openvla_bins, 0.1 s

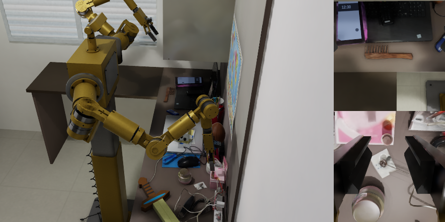R 223 265 1654, 18 82 55, -11 57 -81, 33. L -66 -488 2258, 58 69 43, -9 58 -81, 91. Camera 1322, 0 -83 -56

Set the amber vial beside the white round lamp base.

130 133 133 128 128 128 91 128 128 128 128 128 128 255
